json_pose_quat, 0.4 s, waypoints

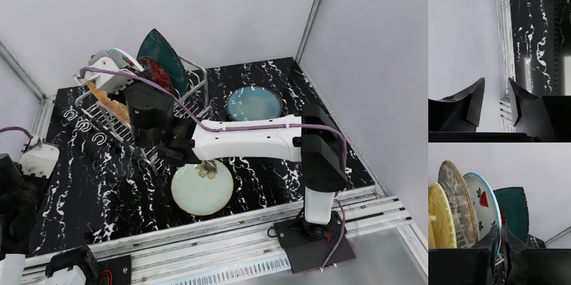R 345 78 356, 98 14 13, 5 -85 52, 5. L 186 412 200, 72 43 -54, -7 -74 -67, 36. Camera -120 2 716, 56 -11 -82, -20 -98 0
{"right": {"position": [0.345, 0.078, 0.356], "rotation": [0.154, 0.623, 0.223, 0.734], "gripper": 0.005}, "left": {"position": [0.186, 0.412, 0.200], "rotation": [0.321, -0.861, 0.171, -0.356], "gripper": 0.036}}

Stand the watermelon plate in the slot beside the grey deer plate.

{"right": {"position": [0.349, 0.073, 0.335], "rotation": [0.146, 0.643, 0.237, 0.713], "gripper": 0.000}, "left": {"rotation": [0.320, -0.861, 0.172, -0.357]}}
